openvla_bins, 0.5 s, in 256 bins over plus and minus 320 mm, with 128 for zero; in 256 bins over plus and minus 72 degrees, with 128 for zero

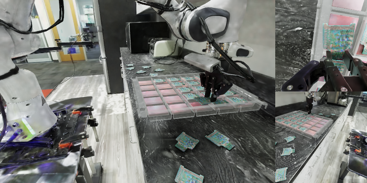R 293 24 537, 7 88 46, -27 -43 86, 29. Camera 324, -3 -89 -45

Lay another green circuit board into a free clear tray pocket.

128 129 130 128 131 129 0
